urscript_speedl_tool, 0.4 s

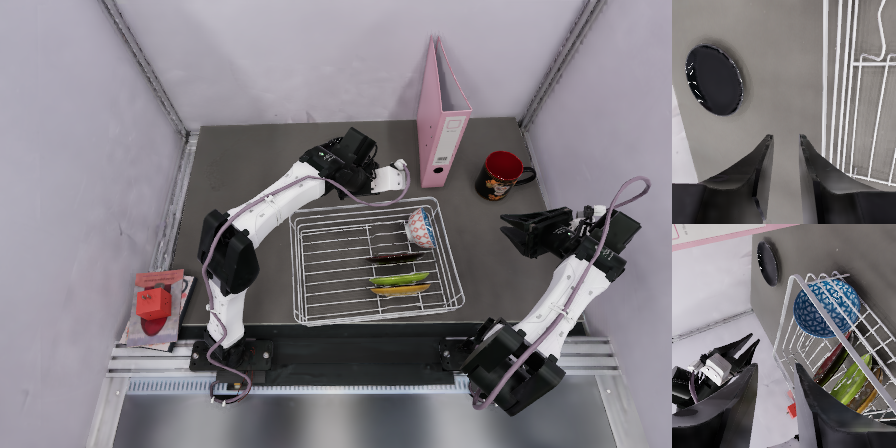R 356 718 392, -30 51 81, 18 86 -48, 30. L 25 775 535, 41 83 38, 2 41 -91, 22. Camera 964, -3 88 48, 100 3 0

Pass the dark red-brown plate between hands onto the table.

speedl(in_tool([0.000, 0.000, 0.000, 0.00, 0.00, 0.00]), a=5) # right
rq_move(167) # right
speedl(in_tool([0.089, 0.226, -0.006, -0.68, 0.28, -0.01]), a=5) # left
rq_move(191) # left
